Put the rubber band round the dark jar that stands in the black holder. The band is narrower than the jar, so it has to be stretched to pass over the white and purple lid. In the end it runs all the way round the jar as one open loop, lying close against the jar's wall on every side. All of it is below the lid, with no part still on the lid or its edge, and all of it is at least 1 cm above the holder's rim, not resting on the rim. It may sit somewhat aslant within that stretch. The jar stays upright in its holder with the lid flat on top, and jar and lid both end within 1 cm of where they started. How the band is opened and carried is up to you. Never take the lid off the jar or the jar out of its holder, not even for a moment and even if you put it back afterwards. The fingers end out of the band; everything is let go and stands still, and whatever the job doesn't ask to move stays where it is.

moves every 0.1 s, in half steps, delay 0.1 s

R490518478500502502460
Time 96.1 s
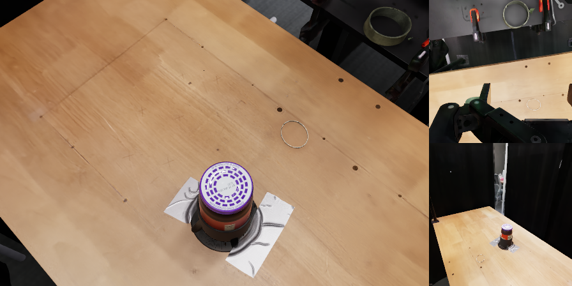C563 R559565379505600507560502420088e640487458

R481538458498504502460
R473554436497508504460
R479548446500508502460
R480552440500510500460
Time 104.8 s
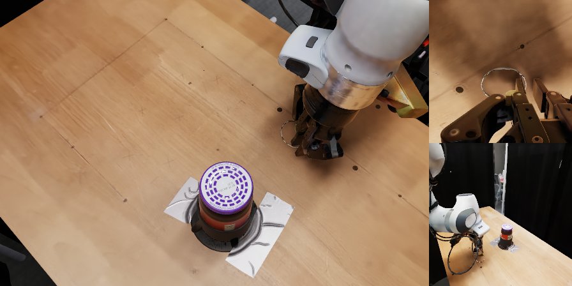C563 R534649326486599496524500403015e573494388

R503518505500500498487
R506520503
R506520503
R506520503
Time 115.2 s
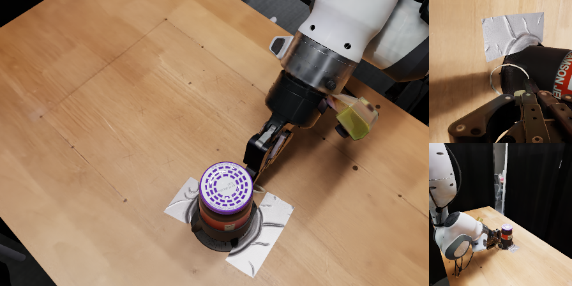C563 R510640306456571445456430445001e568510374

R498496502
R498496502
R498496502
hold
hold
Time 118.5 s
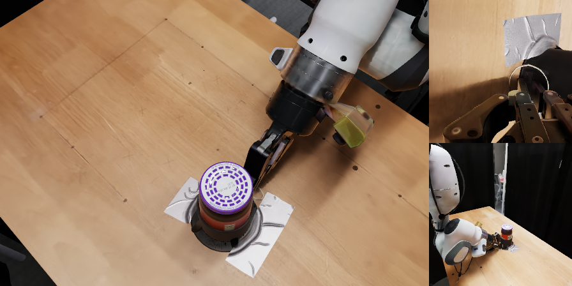C563 R511646306456571445456429444012e565516371

R502498502
R502498502
R502498502
R502498502
R502498502
R502498502
R502498502
R502498502
R502498502
R502498502
R504498503
R504500503
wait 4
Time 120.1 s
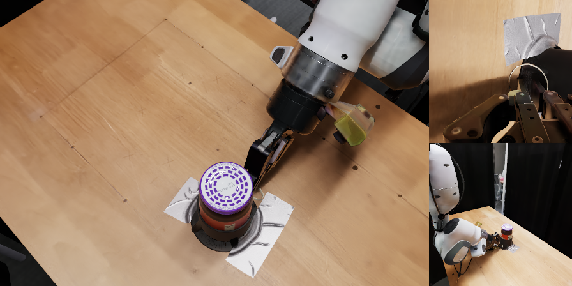C563 R511646307456571445456429444012e565516372

hold
R498502498
R497504495
R497506495
R495508493
R494510491
R494512491
R492514488
R490516486
R488518486
R489520484
R489522484
R487524483
R489524484
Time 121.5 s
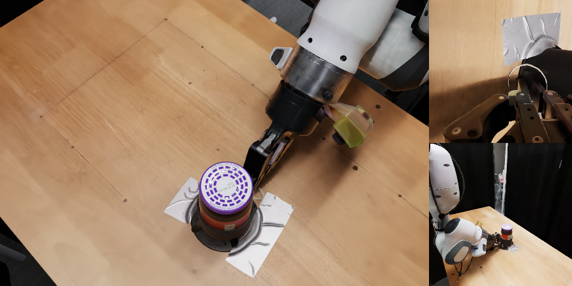C563 R511646306456571445456430444012e565516371

R490522486
R490520486
R490518486
R490518486
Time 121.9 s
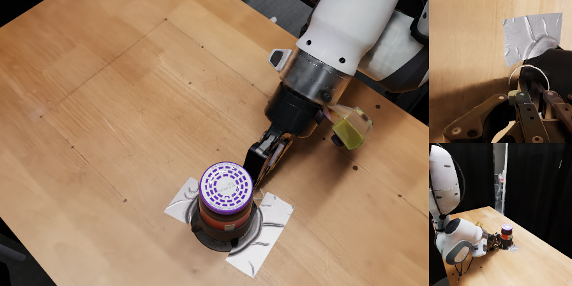C563 R511647306456571445456430444012e565516371

R500500500
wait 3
R500500500500500500511
R502498500500500500511
R500498500500500500509
R500500500
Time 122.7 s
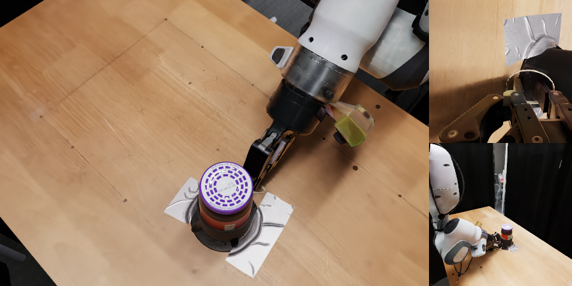C563 R511646307456571445456429444022e565516372

R500500500
hold
hold
hold
